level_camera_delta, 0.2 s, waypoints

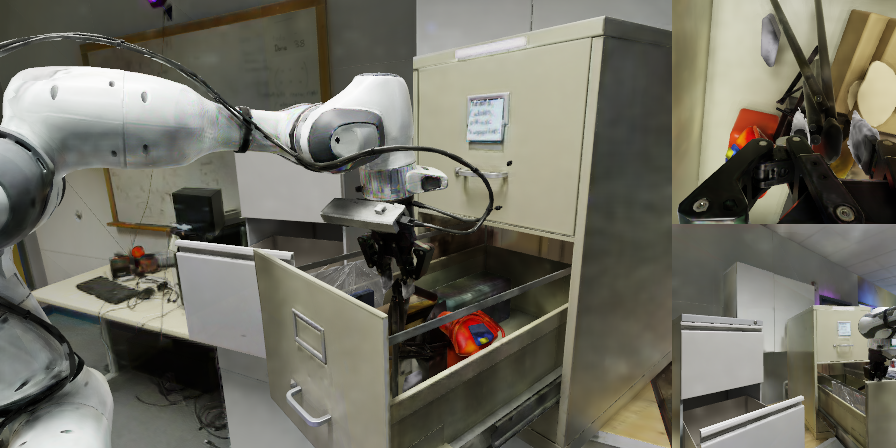R 92 278 657, 8 99 10, -73 0 68, 31. Camera 642, -1 24 97, 100 5 0

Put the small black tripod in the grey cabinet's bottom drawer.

R502463501501500499469
